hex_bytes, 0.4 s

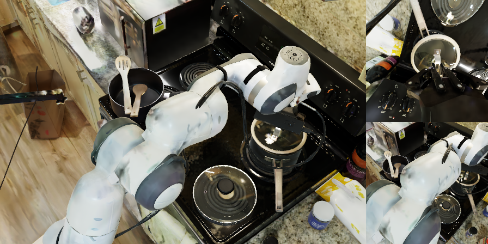R 306 997 776, 10 99 13, -88 3 47, 19. Camera 1181, 0 78 62, 100 0 0

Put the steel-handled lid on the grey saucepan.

80D7FF82380680B800FFD
